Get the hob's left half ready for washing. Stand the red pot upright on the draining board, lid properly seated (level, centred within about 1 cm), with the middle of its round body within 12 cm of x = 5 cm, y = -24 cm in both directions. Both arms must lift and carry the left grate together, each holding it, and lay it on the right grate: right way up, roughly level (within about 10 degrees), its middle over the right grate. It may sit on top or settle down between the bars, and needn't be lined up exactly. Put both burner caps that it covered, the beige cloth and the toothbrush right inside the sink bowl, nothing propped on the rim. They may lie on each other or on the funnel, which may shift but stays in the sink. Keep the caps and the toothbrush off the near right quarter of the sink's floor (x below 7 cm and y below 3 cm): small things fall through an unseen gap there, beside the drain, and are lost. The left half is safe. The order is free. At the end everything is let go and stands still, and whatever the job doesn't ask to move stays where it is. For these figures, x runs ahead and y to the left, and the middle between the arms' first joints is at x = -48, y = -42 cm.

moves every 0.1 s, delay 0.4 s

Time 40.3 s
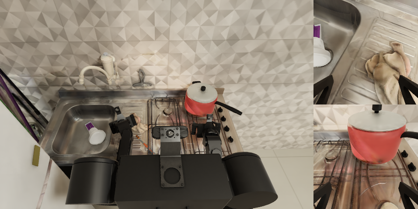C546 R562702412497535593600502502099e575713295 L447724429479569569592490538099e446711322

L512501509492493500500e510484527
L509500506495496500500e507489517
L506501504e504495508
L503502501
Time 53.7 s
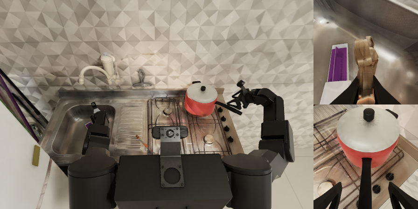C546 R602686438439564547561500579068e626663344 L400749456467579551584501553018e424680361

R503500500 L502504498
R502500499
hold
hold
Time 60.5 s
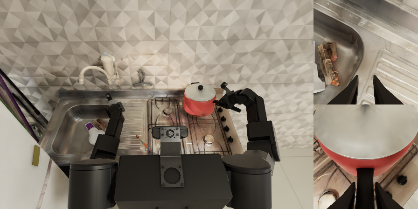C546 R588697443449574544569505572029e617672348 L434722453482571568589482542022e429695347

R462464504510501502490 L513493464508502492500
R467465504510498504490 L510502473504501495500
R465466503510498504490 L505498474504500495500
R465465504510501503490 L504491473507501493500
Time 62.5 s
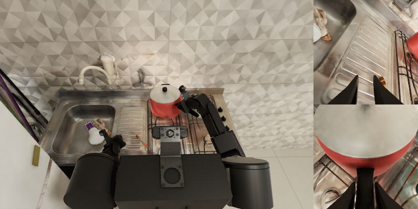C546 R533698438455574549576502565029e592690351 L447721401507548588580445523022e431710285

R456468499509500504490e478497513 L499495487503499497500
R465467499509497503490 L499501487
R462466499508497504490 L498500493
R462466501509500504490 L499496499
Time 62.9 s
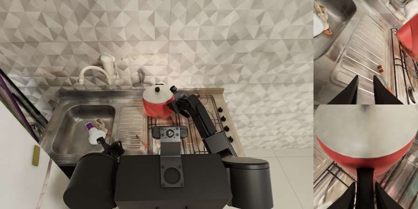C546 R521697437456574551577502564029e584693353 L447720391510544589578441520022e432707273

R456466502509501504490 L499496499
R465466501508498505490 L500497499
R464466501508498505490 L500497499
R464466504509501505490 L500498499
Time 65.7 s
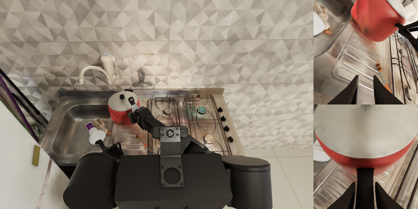C546 R464711432460571558582500557029e548688363 L447719388511542590576438519022e433706269

R506503503
R505502502
R505502502
R505502502
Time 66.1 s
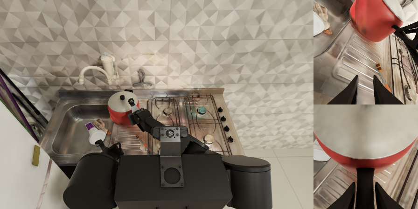C546 R464713431460571558583501556029e549687364 L447719388511542590576438519022e433706269

R505502502
R505502502
R505502502
R505502502
R505502502
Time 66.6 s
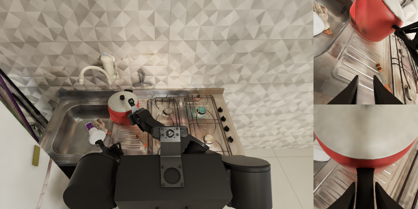C546 R464713432460570558582500557029e549687364 L447719388511542590576438519022e433706269

R504502501
R503502501
R502502501
R502501501
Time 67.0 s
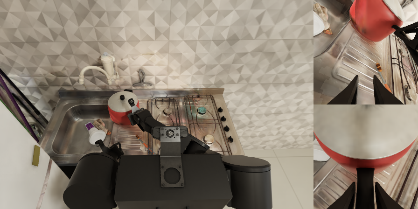C546 R464713432459570559582499557029e550687365 L447719388511542590576438519022e433706269

R502502501
R502501501
R502502500
R502501500
R502501500
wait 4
R500501500499500500522
R500501500499500500522
R499501500499500500520
R495499498
R492496497
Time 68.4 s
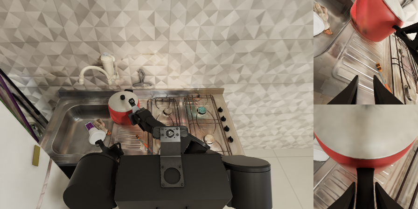C546 R465713432460570559582499557029e550687365 L447719388511542590576438519022e433706269

R493496497
R495497498
R496489497
R497482495
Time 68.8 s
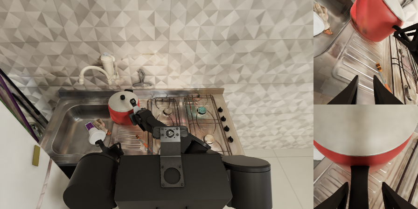C546 R467714433461571559583499556049e551687365 L447719388511542590576438519022e433706269

R502468495502500502500
R508459496502501502500
R510462500503501502500
R525480509503505503500e521495505
R536498512500508503500e526500500
R543506512499508501500
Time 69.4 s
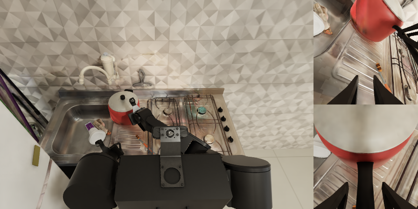C546 R466709429461573556583501556049e552687365 L447719388511542590576438519022e433706269

R539507511499508503500 L503500500499501499500
R536507509498508504500 L507501500499503498500
R538512508497509503500 L509500500499503498500
R539510510498509503500 L514502500498505497500
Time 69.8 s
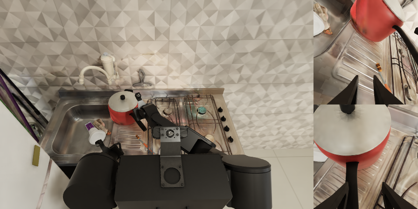C546 R475703432463572559586503550049e558686366 L447719388511542590576438519022e433706269

R539510510498508503500 L520502501497507496500
R539510510498508503500 L524503502497508496500
R540510510498509503500 L525502502497509495500
R539511510498509503500 L526502504497510494500
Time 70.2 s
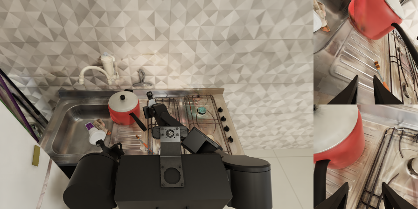C546 R489706436466572561591509540049e566688364 L448719388514543589575437519022e433706269

R539511510498509503500 L526501506497510495500
R541512510497509502500 L526503506497509495500
R542514510497509502500 L526505505497509494500
R543515511497509502500 L525508504495509495500
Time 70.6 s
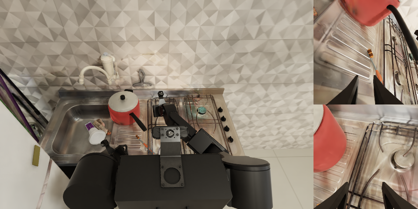C546 R502710441469572562594515529049e572690361 L457721386527546584572432515022e433706270

R543517510497510502500 L526508504495510495500
R540515509497509502500e510505490 L526506505496510494500
R534513506497507501500 L522507504497508496500
R525510504498506500500 L514506504498505498500
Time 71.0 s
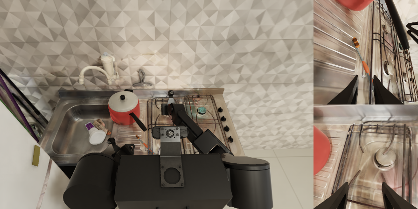C546 R515712445472572563596521519049e577691358 L468722386542547578567426509022e433708273

R519508503499504500500 L515505504497505497500
R515507502499503500500 L517505504497506497500
R517508502498503500500 L517504505498505497500
R516507501 L514504504498505497500
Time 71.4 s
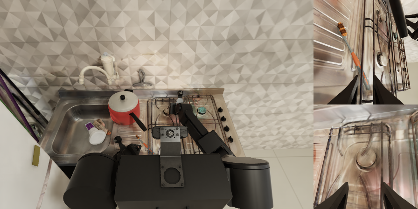C546 R526716448475573564597524509049e580692355 L476723386553547571562422505022e433709277

R515506501 L511504504498504498500
R512505501499502499500 L508504505499503499500
R509505500 L509503504499503499500
R508504500 L510504503498503499500
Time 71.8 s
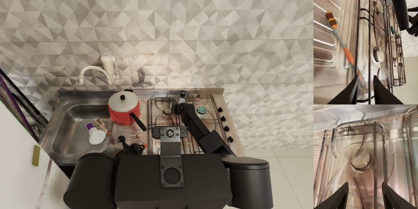C546 R529717449477574564596526506049e581692355 L481724386559547566559420504022e433709280

R507503500 L511503504498503498500
R507503500 L509502505499503498500
R506503500 L506503505
R504502500 L503503504
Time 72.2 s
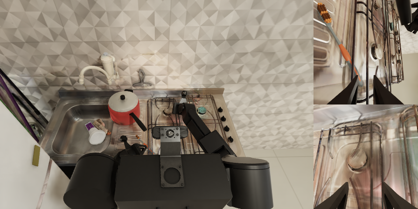C546 R531718450477574563597526505049e582692355 L484725386563546562557418503022e433710281

R502502499 L503502503
L503502504
L503502504
L502501503
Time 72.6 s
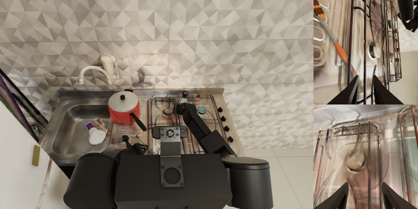C546 R532718450478574563597525504049e583692355 L486725386565545561556417503022e434710282

hold
hold
hold
hold
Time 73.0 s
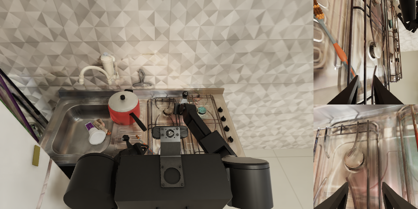C546 R533719450478575563597525504049e583692355 L486725387565546560556417502022e434710283

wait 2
R499505503501500500479 L505505503500499501500
R498512505501501500479 L511510507
R496525506499501500488 L516512510500498500500
R492530507 L515512511
R488529505497500502500 L513510509
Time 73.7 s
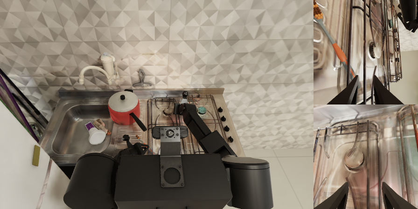C546 R533719450478575563597525504049e583692355 L486725387566546560556417502022e434710284

R487516503497500502500 L506507505
R488511504 L504505505
R487507508 L504505505
R486507509 L506505506
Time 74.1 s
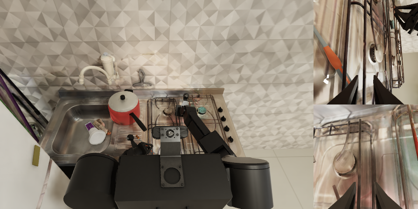C546 R535727453481573565597523503027e582692355 L492729391565545561555417503022e438712287

R487509506 L505504505
R490509502 L503503502
R490507502
R490505505
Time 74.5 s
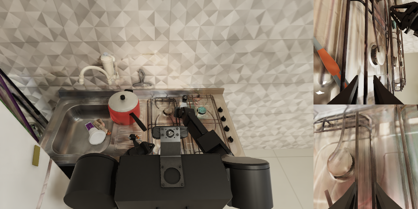C546 R534731455481574564597524502027e579692356 L494731393565546561556417503022e440713289

R489505506
R488504506
R489503504
R489502501
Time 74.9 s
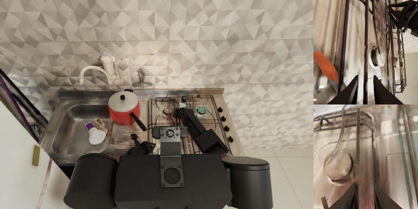C546 R533735456481575564597524502027e577691357 L496732394565546561555417504022e440713290

R489502499
R490502499
R489502499
R490502499
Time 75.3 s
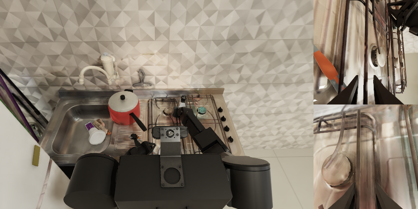C546 R533735458481574564597524502027e576690359 L495732394564546561556417503022e441713290

R491501499
R494499500
R497498501
R497498501
R498498500
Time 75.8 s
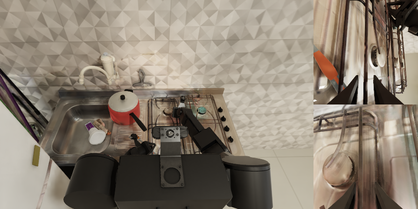C546 R532736458480575564597524501027e575690359 L495732394564546561556417503022e441713290

R499498500
R499498501
hold
R499498501
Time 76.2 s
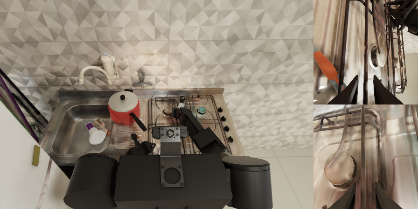C546 R531736458480575563597525502027e575690359 L495732394564546561556417503022e441713290

hold
R499499500501500500473 L500500500500500500477
R499500500501500500473 L500500500500500500477
R500501499500500500487 L500500500500500500490
R501501499500500500495 L499500500500500500495
R500501499500500500495 L499500500500500500495
R501502499500500500495 L499500500500500500495
hold
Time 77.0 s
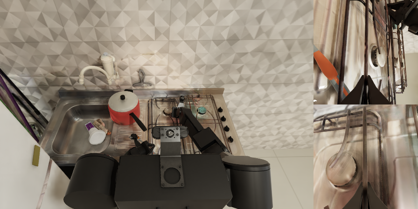C546 R531736458479574564597525502005e575690359 L496732394564546561556417503005e441713290

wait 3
R501493500 L499493500
R501486500 L499486500
R500472501 L499473501
R497460503 L500462502
R500449506504498500495 L504455505504499500495
R505445509505498500495 L509452507504499500495
R520456511506499500495 L523463510504500499495
